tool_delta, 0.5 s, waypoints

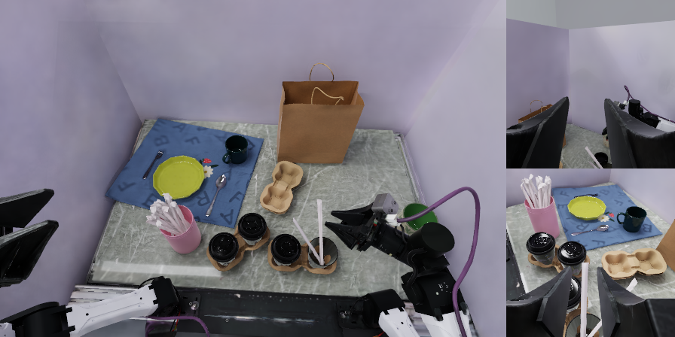R 190 617 273, -84 2 54, 54 -4 84, 30. L -241 288 136, 72 -58 37, 46 0 -89, 41. Camera 935, 0 83 56, 100 0 0

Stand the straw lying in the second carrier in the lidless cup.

R500494497504496504501 L500500500500500500499
